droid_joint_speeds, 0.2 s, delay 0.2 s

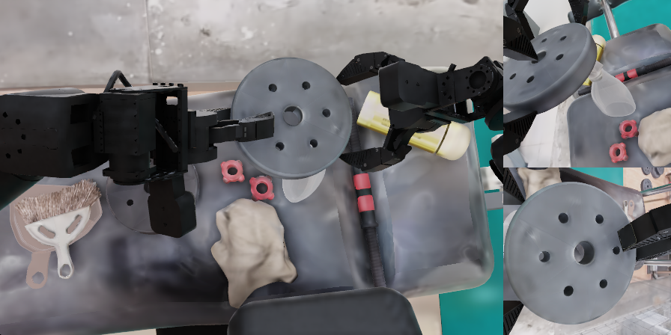R joints -26 -58 18 -141 -26 64 63, 372 -109 262, 9 63 -77, 100 -8 5, 108. L joints -64 48 -51 -124 -21 -36 -74, 372 22 323, 29 -57 -77, 33 81 -48, 63. Camera 147 43 1085, 20 -2 -98, -12 -99 0

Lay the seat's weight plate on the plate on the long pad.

[-0.53, 0.50, 0.74, 0.36, 0.31, 0.10, 0.02, 0.00, 0.54, 0.61, 0.44, -0.03, -0.18, -0.25, 0.60, 0.47]
